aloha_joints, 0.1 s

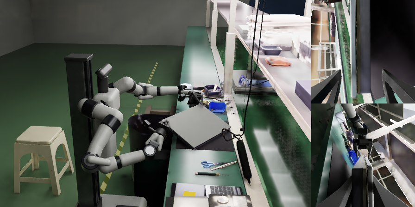R joints 15 58 4 -140 -4 -44 -23, 389 -42 91, 22 96 15, 31 -21 92, 23. L joints -25 57 -6 -87 -2 -61 -46, 569 231 96, 42 -84 -34, -30 22 -93, 55. Torso joints 400. Base. Camera 545 -1741 832, -12 93 -34, 99 13 0
[-0.442, 1.002, -0.097, -1.520, -0.034, -1.064, -0.800, 0.61, 0.255, 1.016, 0.066, -2.449, -0.077, -0.769, -0.397, 0.25, 0.400, 0.000, 0.000, 0.000]

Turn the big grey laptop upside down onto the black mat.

[-0.442, 0.989, -0.097, -1.521, -0.047, -1.056, -0.799, 0.62, 0.255, 1.016, 0.066, -2.449, -0.077, -0.769, -0.397, 0.00, 0.400, 0.000, 0.000, 0.001]
